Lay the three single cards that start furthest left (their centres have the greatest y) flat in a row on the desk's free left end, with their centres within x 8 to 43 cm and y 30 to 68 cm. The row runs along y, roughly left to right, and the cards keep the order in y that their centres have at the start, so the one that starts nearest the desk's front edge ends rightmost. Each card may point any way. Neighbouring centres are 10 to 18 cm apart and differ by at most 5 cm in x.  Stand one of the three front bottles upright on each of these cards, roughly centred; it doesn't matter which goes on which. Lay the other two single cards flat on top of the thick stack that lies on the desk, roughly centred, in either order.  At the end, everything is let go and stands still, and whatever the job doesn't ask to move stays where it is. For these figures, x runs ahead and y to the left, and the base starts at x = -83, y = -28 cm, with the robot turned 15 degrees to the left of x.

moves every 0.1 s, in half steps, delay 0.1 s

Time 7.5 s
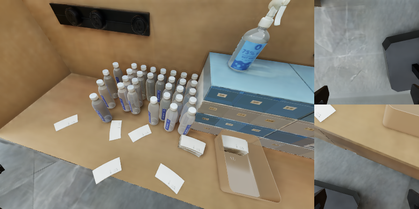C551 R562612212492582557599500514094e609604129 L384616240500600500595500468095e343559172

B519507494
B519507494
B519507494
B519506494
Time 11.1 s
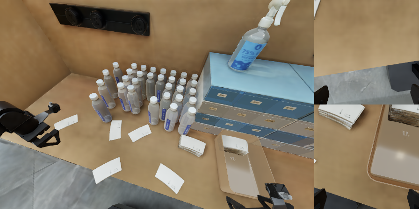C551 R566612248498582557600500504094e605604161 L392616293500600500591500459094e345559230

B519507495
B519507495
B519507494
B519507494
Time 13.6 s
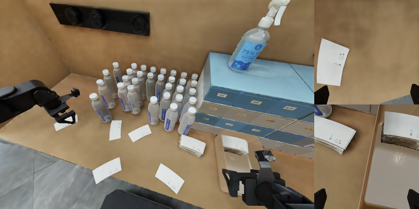C551 R569612265500582557600500500094e604604176 L391622320501600500577499436094e347560256

L432536526501516502500e503492503
L434526524501516504500
L446514529505512503500
L456516520501510504500
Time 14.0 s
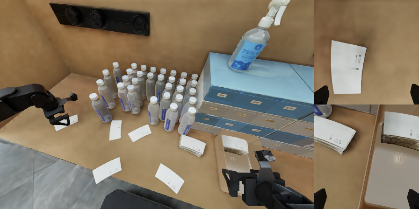C551 R569612265500582557600500500094e604604176 L381629324501600500566499425094e347561256

L470512512
L478514510501502502500
L484512510502508501500
L480514509499506504500e512488513
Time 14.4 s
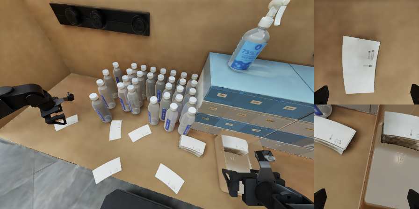C551 R569612265500582557600500500094e604604176 L376631325501600500562500422094e348561257

L484512510499506502500e514486515
L485500514501506504500
L489492520504504501500
L488496518504506501500
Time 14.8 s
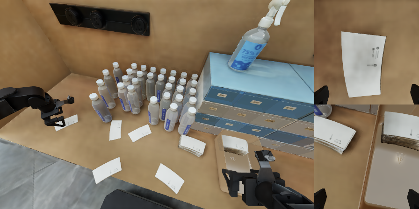C551 R569612265500582557600500500094e604604176 L373635325500600498558498419094e349560258

L489498513
L492498510
L498496509
L498496509
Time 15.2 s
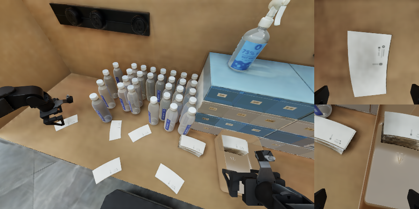C551 R569612265500582557600500500094e604604176 L372635326501600499557499418094e349560259

L500496508
L500494508
L501496504
hold
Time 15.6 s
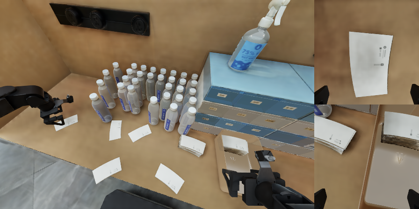C551 R569612265500582557600500500094e604604176 L372635327500600499557499418094e350560259

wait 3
L498518499
L497538497
L498548492
L496554486
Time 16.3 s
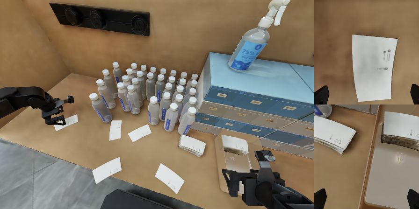C551 R569612265500582557600500500094e604604176 L372639327500600501557501418094e350561260

L497538490
L499524496
L499518498
L501520496
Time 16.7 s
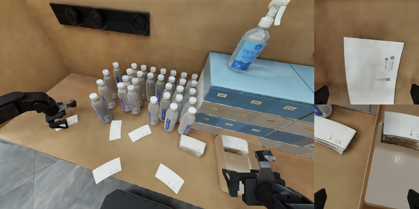C551 R569612265500582557600500500094e604604176 L372644327500600501557501418094e351562261

L498516494498498501495
L499512496498500501495
L501508498498500501490
L499506496498500501490
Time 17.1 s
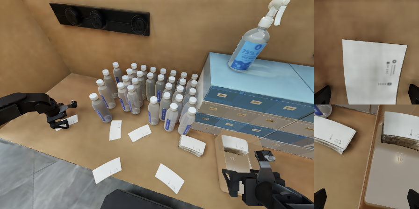C551 R569612265500582557600500500094e604604176 L372645327500600501557501418086e351563262

L499506496498498501490
L497508495498498501490
L498508494498500501490
L497506495498500501490
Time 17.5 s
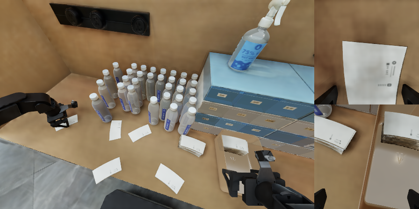C551 R569612265500582557600500500094e604604176 L372645327500600501557501418070e351563262

L497506495498498501490
L497506497498498501490
L497506497498498501490
L497506497498500501490
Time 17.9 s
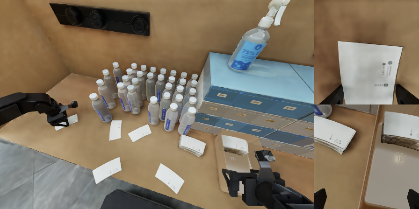C551 R569612265500582557600500500094e604604176 L372645327500600501557501418059e351563262

L497506497498500501490
L497506497498498501495
L497506497498498501495
L497468497498498501495
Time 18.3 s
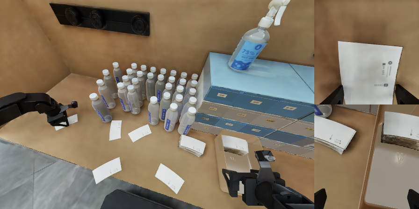C551 R569612265500582557600500500094e604604176 L372645327500600501557500418059e351562261

L497432497498500501505
L505440503
L508462506509500494500
L508488498
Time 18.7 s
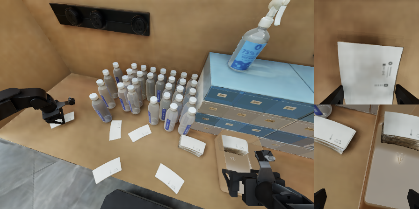C551 R569612265500582557600500500094e604604176 L371638327497600499558501418059e350561260

L507490496
L508490498
L508490498
L505494497
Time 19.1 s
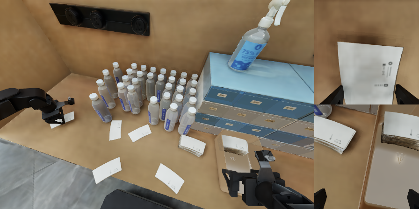C551 R569612265500582557600500500094e604604176 L371638326498600499557500418059e350561260

L501496498
hold
L502496501
L502496501
L502498501
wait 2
L483498507500484500500
L464498514500470500500
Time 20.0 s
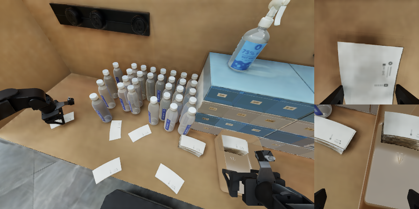C551 R569612265500582557600500500094e604604176 L372638326500600499560500420059e349561259

L446500516501464502500
L436500517501460502500
L438504514499460502500
L437506512499460502500
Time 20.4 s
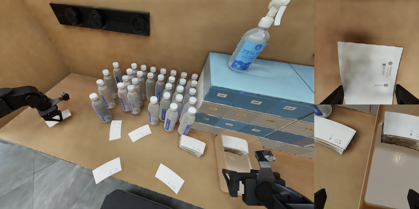C551 R569612265500582557600500500094e604604176 L364637330501600500578500437059e349561259

L440506514499462502500
L439508512499462502500
L437510512497462503500
L439512512497462503500
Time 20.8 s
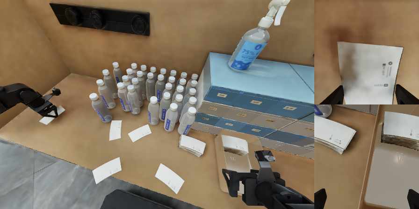C551 R569612265500582557600500500094e604604176 L354636332501600501591499459059e349561259

L438514514497468505500
L446518516497478503500
L468516512499488502500
L470516510499496504500
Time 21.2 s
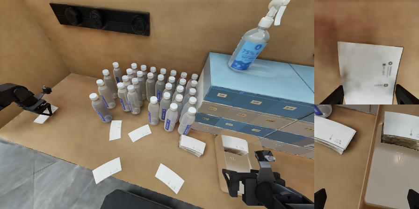C551 R569612265500582557600500500094e604604176 L344637334501600500597499476059e350562261

L470516510
L468518511497496505500
L475518509497496503500
L483520507
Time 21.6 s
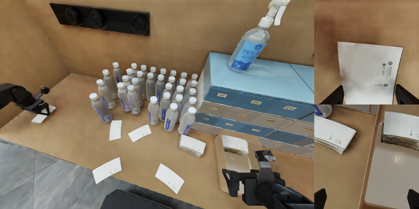C551 R569612265500582557600500500094e604604176 L340639336501600500597499474059e352564264

L481522505
L485518504
L491520504
L497522505
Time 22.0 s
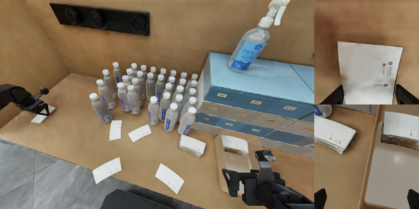C551 R569612265500582557600500500094e604604176 L337641336501600500597499475059e354565266

L499524502
L499520502
L498514501
L498510501
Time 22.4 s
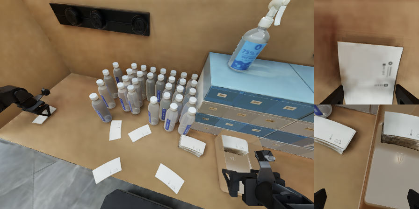C551 R569612265500582557600500500094e604604176 L337643337500600500597500475059e355567267

L501510502
L501510502
L501510502
L500506500
hold
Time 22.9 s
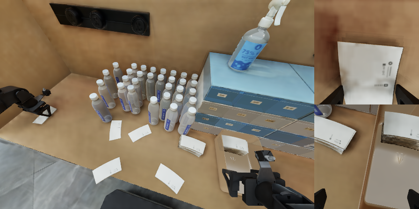C551 R569612265500582557600500500094e604604176 L338644337500600499597500475059e355567267

hold
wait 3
L500502500501500502517
L500502500501500502517
L504500499500500500511
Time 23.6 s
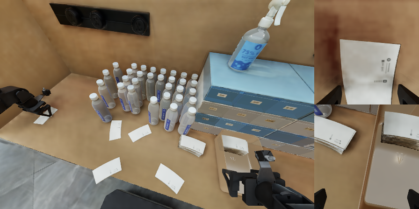C551 R569612265500582557600500500094e604604176 L337644337500600500597500476074e356567268

L502500499
hold
hold
L505472495500504500500
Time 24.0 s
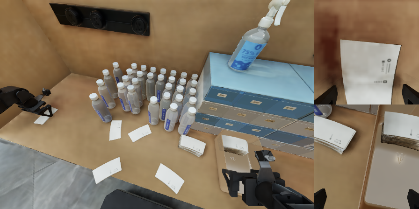C551 R569612265500582557600500500094e604604176 L337644337500600500597500476075e355566267

L509444494500506500500
L527448485503520497500
L540470471504532499500
L555492459499540498500
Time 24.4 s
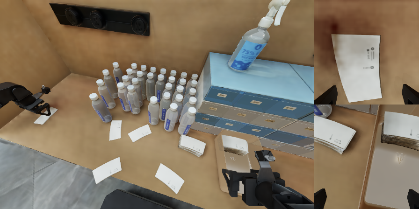C551 R569612265500582557600500500094e604604176 L342638333498600499593501464075e352563262

L563494463501542496500
L561494463501540498500
L555494459502538499500
L555494459501538498505
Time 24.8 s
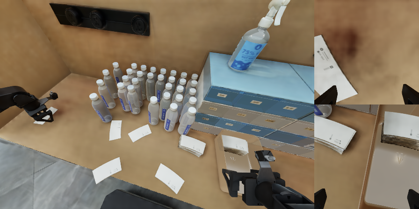C551 R569612265500582557600500500094e604604176 L354637326499600499579500438075e347562256

L558494460501540498505
L556494462502540499500
L558492462501538498500
L556492462501538498500
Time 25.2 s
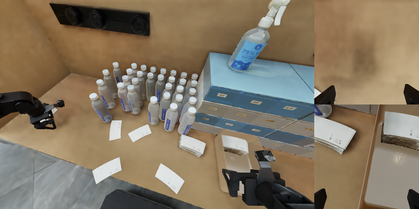C551 R569612265500582557600500500094e604604176 L365638318499600498558499419079e344561252

L554492463502538499500
L554490463502538499500
L556490462501540498500
L557488464503538497505
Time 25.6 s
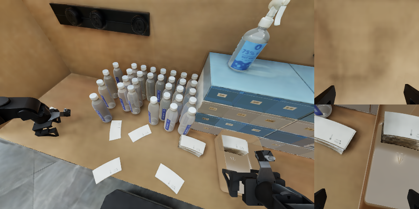C551 R569612265500582557600500500094e604604176 L376638310498600498532498405079e343561250

L555488465503538497505
L557488464503540497500
L555490467504538499500
L560490468504538499500
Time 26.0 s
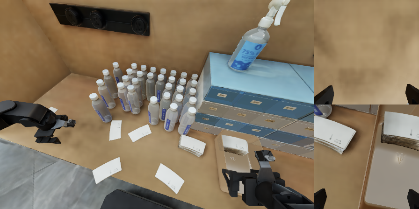C551 R569612265500582557600500500094e604604176 L386637302498600498506498400083e344561250

L562490467501540498500
L564490475501542498500
L565490481504542499500
L562492486502542499505
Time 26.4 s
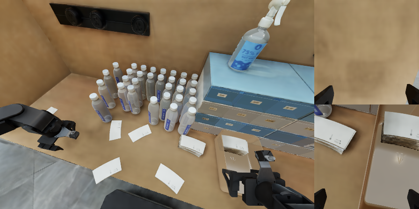C551 R569612265500582557600500500094e604604176 L397636296499600499478499402083e346560254

L563494488502542499505
L562494498502540499500
L561498496499540498500
L560500507500540500500e538512550
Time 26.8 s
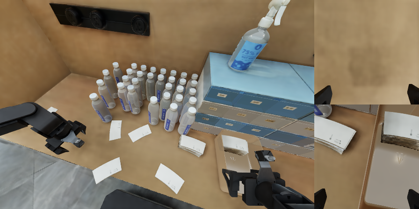C551 R569612265500582557600500500094e604604176 L409635295499600500451500413087e351560261

L560498509500540500500e542514549
L559500522502538499500
L557498528502536499500
L556500541502532499500
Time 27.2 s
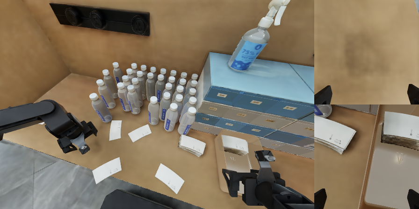C551 R569612265500582557600500500094e604604176 L421634297499600501426500433087e360562271

L557500543499532498500
L558498547499532498500
L562498548499532496500
L560494540499532496500
